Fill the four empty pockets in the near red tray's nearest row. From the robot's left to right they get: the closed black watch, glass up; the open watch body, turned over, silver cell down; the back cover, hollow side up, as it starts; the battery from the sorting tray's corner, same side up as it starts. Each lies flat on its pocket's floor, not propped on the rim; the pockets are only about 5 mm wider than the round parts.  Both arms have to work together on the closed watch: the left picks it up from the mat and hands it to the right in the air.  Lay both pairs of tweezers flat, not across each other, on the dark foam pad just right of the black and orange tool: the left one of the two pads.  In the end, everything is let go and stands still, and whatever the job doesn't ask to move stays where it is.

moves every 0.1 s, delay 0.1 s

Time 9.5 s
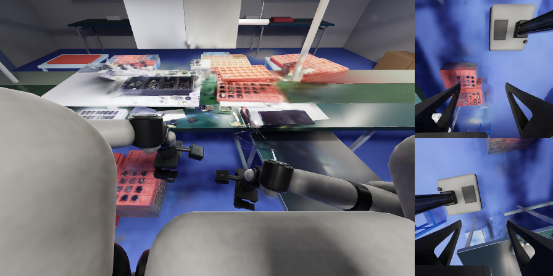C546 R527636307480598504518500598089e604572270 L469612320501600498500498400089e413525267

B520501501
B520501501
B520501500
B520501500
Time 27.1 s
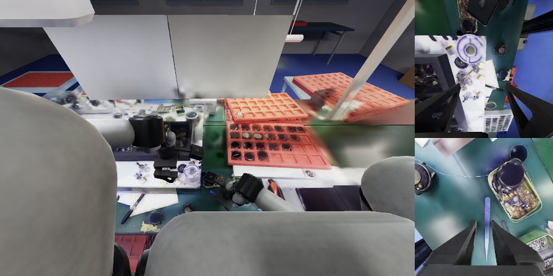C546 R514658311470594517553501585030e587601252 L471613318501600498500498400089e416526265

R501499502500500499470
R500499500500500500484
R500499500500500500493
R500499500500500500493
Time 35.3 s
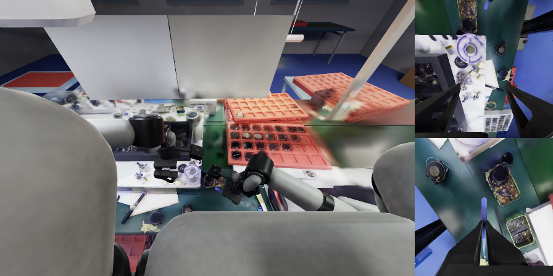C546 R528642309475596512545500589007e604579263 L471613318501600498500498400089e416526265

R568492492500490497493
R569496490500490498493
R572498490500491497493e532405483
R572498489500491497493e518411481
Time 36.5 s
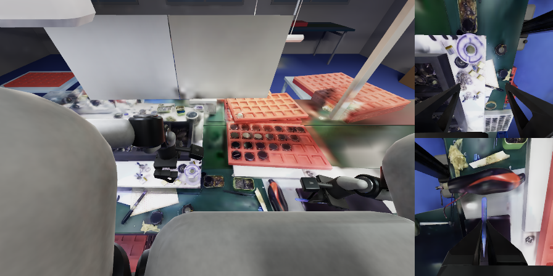C546 R602638300474597503508499600007e621519250 L471613318501600498500498400089e416526265

R549518490499492500493
R537528492499493500493
R515535494499495501493
R503536496499497502493
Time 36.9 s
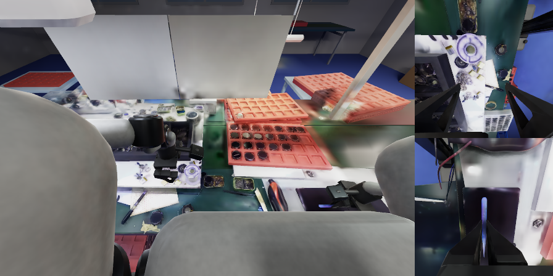C546 R620647297476597499498500600007e622524252 L471613318501600498500498400089e416526265

R497528498
R497521500
R497512500
R499507502
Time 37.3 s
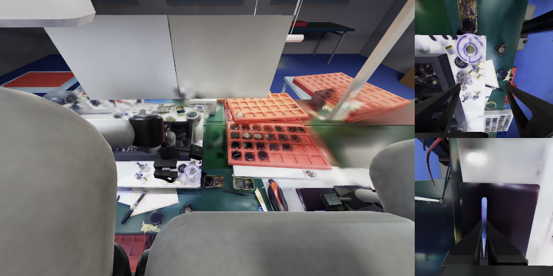C546 R620655296474597498496501600007e623532253 L471613318501600498500498400089e416526265

R498503502
R499502501
hold
hold
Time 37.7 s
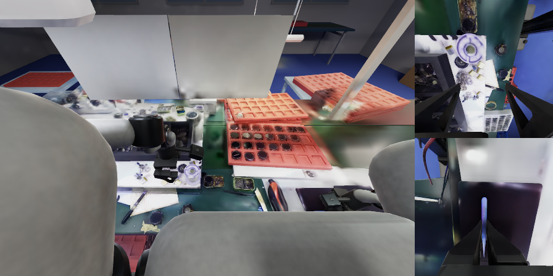C546 R620656297474596498496501600007e623533253 L471613318501600498500498400089e416526265

hold
R499501501
hold
hold
hold
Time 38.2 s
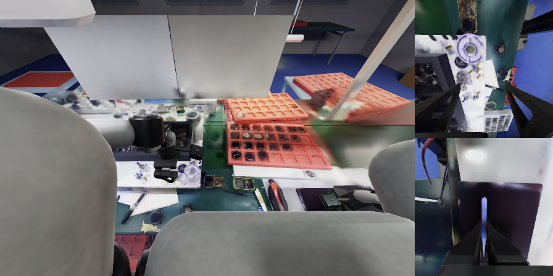C546 R619656297474596499496501600007e623533253 L471613318501600498500498400089e416526265

hold
R499499500500500500517
R500499500500500500517
R500499500500500500515
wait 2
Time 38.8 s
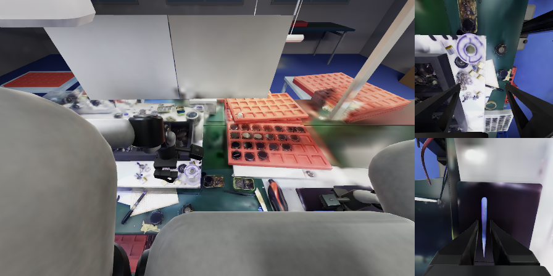C546 R619656297474596499496501600023e623533253 L471613318501600498500498400089e416526265

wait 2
R499494500 L497500495500499500495
R499489501 L494502491500498500495
R493476502500501499500 L487505482500495500491
R484465504 L482508473500493500494
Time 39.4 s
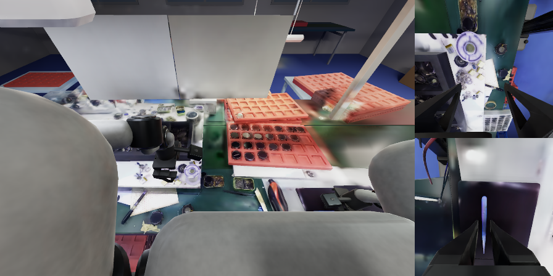C546 R616651297473596499496500600023e623528252 L468614314501600500504500400080e416524260

R470466508500503498500 L477511465499491500491e499478473
R462471510500505496500 L474512464500491500494e501476471
R446483511499505498500 L472508470502491501491
R440492512499504499500 L472505475503491502494
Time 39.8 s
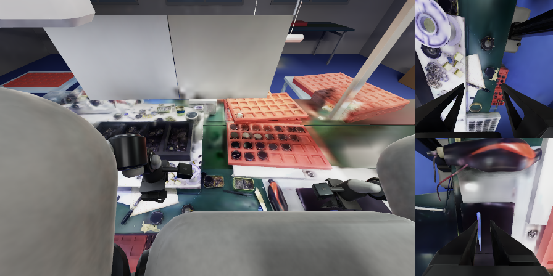C546 R602642301476597502501499600023e622523251 L460619302501600499515499401071e415519252

R437498513499504498500 L480514471500491500491
R432499512498504499500 L484521473499490500494
R432498512498504499505 L489527484500491500495
R432498512499504500505 L493532489499492500500
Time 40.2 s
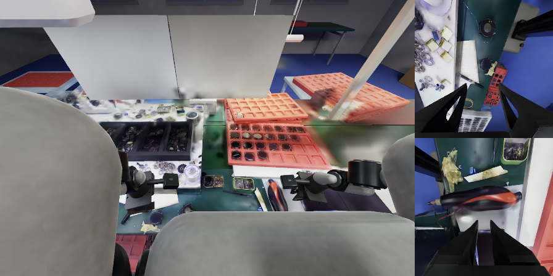C546 R578642307479598502508499600025e622532255 L452626293500600500528500404062e415517247

R431498513499504500500 L498526495500495500500e501512518
R430499512499503500500e485549534 L503518498500497499500e503508516
R428498512499503500500e476548541 L502505506
R430494520501503499500 L502498512503501500500
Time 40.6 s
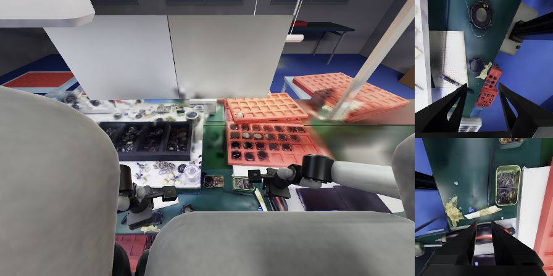C546 R550642309480598500513502599027e617551265 L452635289501600497533497406061e415521251

R436499523502504498500 L500498506
R435507515500503500500 L499498505
R450517507499502500500 L498498504
R463523504499502499500 L498498504
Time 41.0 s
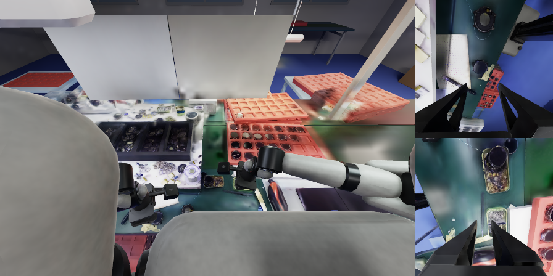C546 R527644319480598505517499599027e604568277 L453635289501600498533498406061e415521252

R483521499 L499499503
R494515497 L499499502
R501507497 Le503495504
R502504497 Le503495504
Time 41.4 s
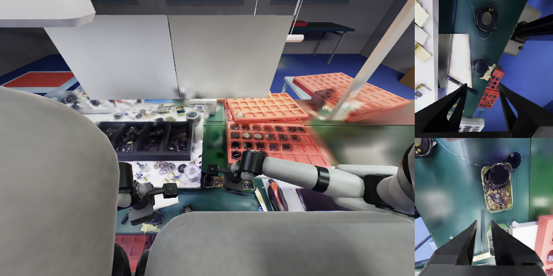C546 R523650319482598504519499598027e598575280 L452635291500600499533499406061e415521252

R500501497
R500501497 L502499500
R500501497 L502500498
R501501498 L501500498
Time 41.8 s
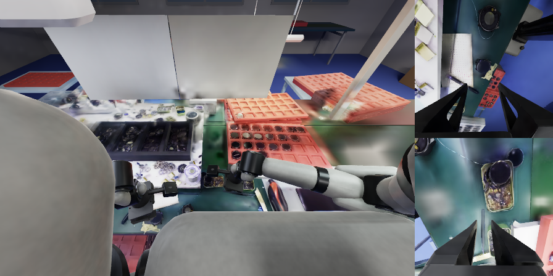C546 R523650319482598504519499598027e597575280 L452634291500600499533499406061e416520253

hold
hold
hold
hold
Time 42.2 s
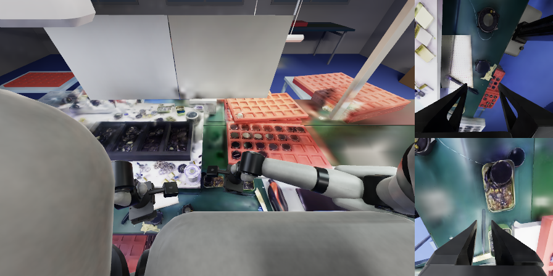C546 R523650319482598504519500598027e597575280 L452634291500600499533499406061e416520253

hold
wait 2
R501501500500500498500 L500503500
R501502499499500496500 L501507500500499500500
R502505499499500493500 L502516499
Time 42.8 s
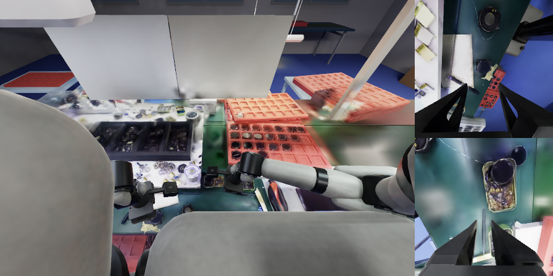C546 R524652317486599503518500598027e595575281 L452636291500600500533500406061e416522255

R503505502499500491500 L503523499499498500500
R502507503499500493500 L503524500
R500508502499500496500 L503521500
R501508501 L502515499
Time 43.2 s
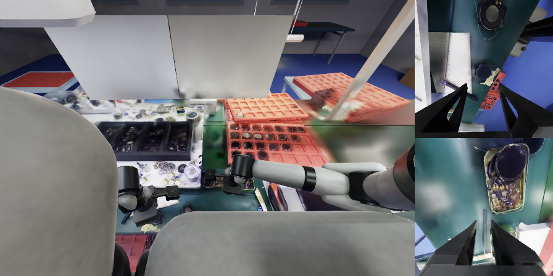C546 R524656318494600502518499598027e592576283 L452644291499600499535499406061e415527258

R501507500 L502509501
R499504501 L502504502
R498503500
R496501500e499496504
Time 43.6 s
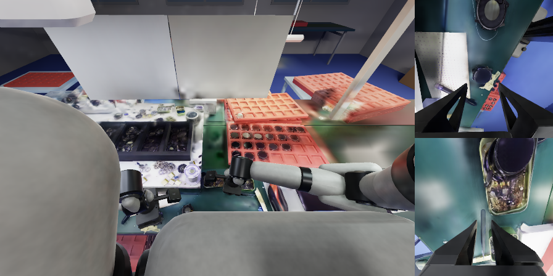C546 R525658318496600502519499598027e591577284 L453647291500600499535499406061e416530260

R497500500e499495504
R497499500
R497499501
R497499501
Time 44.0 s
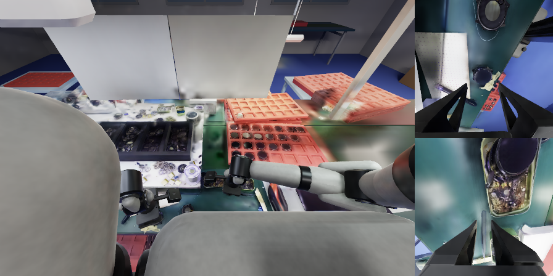C546 R525658318496600501519499598028e591576285 L453647291500600499535499406061e416530260

R497499501
R497499501
R498499501
R498499501
R498499501
R498499501
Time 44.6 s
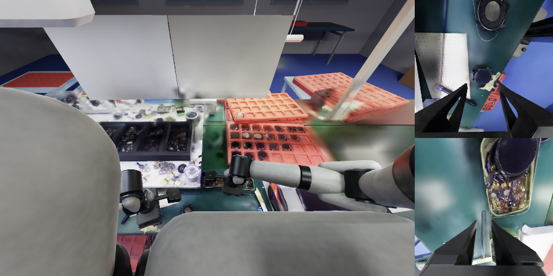C546 R525658318495600501519499598028e591576285 L453647291500600499535499406061e415530260

R498499501
R498499501
R498499500
R498499500
R498499501500500501472
R498499500500500501472
R500497501500500500485
R501497501500500500492
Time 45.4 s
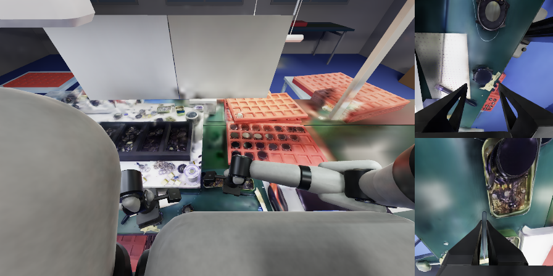C546 R525658318495600501518500598008e591576285 L453647291500600499535499406061e415530260

R501498501500500500492
R501498500500500500492
R500497499 L499501500
R500495499 L499502500
R501489500 L499506500
R502482500 L500508500
R511470500 L500511499
